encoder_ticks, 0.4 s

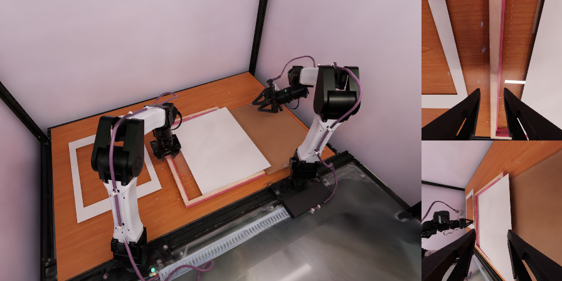R joints -28 91 59 -49 -55 -5, 322 -321 150, 47 68 -56, -8 -60 -80, 49. L joints -35 113 81 -55 -3 -34, 309 96 51, 6 2 -100, -2 -100 -2, 36. Camera -250 178 782, 59 -29 -76, -44 -90 0
1729,3082,2718,1495,1422,1996,49,1649,3339,2968,1419,2015,1664,36

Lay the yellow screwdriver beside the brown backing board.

1729,3083,2731,1444,1447,1975,48,1649,3339,2968,1419,2015,1664,35
